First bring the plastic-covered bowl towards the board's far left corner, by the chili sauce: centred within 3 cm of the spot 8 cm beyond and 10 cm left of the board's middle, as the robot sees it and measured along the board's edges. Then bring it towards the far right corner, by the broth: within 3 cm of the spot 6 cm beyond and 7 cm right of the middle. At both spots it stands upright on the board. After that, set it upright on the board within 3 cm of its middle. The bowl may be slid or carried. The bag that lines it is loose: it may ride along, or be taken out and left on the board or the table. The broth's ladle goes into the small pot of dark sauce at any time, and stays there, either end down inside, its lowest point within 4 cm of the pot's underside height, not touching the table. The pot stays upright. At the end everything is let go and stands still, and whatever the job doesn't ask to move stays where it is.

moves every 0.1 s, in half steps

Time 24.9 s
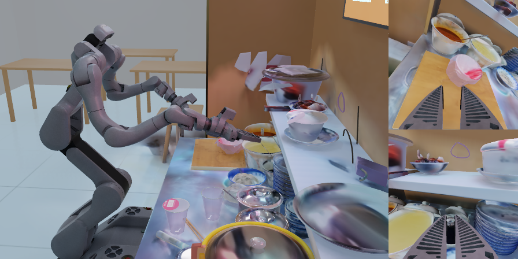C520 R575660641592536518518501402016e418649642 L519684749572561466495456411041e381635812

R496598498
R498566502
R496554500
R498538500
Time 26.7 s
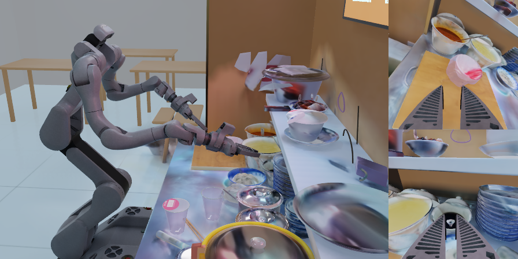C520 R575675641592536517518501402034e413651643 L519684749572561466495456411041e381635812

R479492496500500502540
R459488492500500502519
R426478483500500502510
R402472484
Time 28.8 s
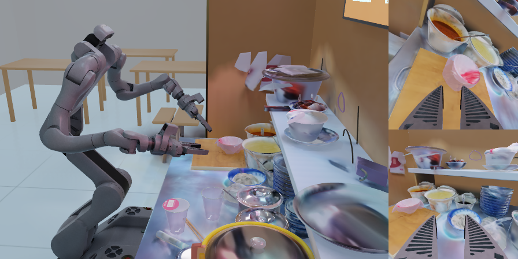C520 R513665632586529541543501410065e361652630 L528683747562564456495447415041e397633814

L607470505486512520500
L597474508487510515500e639430520
L572492499493506507500e592444513
L559498504
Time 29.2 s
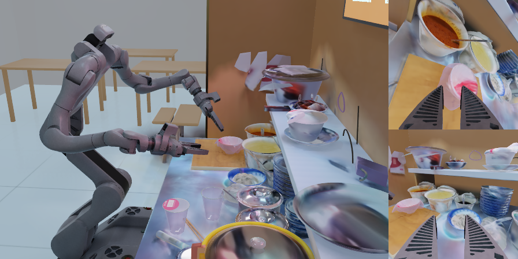C520 R513665632586529541543501410065e361652630 L543682746553566447495440420041e420624816

L532502499
L514498501
L504498502
hold
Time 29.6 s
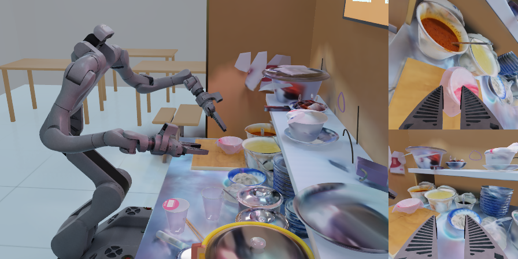C520 R513665632586529541543501410065e361652630 L546682745553566447495440420041e423624815

hold
L513516491
L524530479
L542546461
L555556452
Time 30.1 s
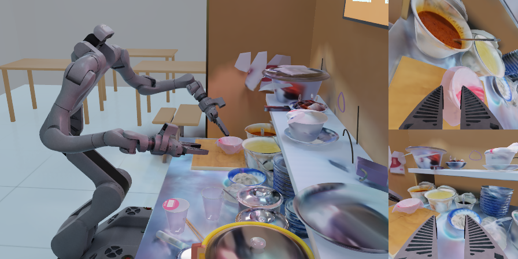C520 R513665632586529541543501410065e361652630 L551691740553567448495441419041e428626811

L552546455498498500500
L545530465
L532520477
L524516481
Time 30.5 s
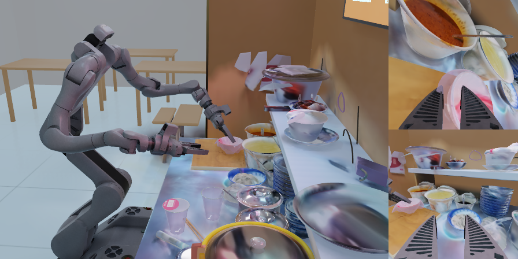C520 R513665632586529541543501410065e361652630 L558698734553567448496441420041e435627806

L517512488
L513510491
L508504495
hold
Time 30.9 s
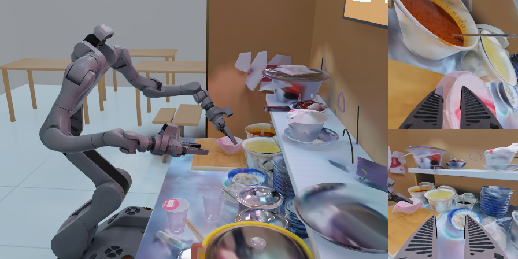C520 R513665632586529541543501410065e361652630 L560700732553567448496441420041e437627804

hold
hold
L502500502500500500460
L502500502500500500460
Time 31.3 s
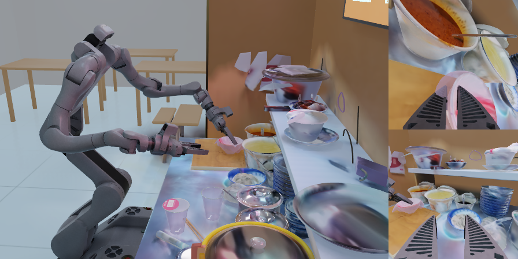C520 R513665632586529541543501410065e361652630 L560700732553566448496441420021e437627804

L500500500500500500477
L498498498500500500481
L500498498500500500481
L498500500500500500481
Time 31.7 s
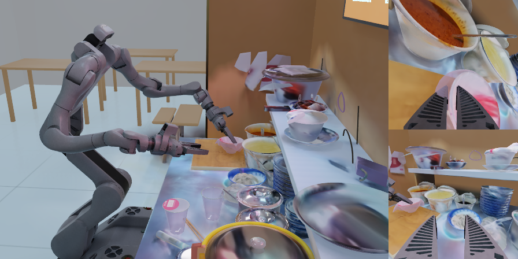C520 R513665632586529541543501410065e361652630 L560699732554567448496441419019e437627804

L498482500
L500464500
L498474500
L498490498
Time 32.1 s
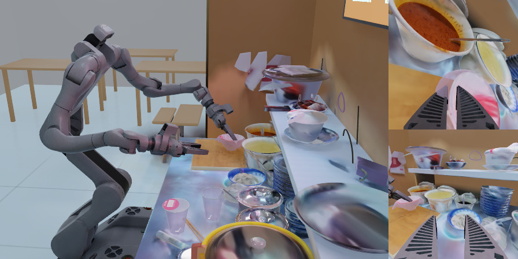C520 R513665632586529541543501410065e361652630 L561695732554566448496441420019e437627804

hold
hold
hold
L500500524502500500490
L503500550504500500490
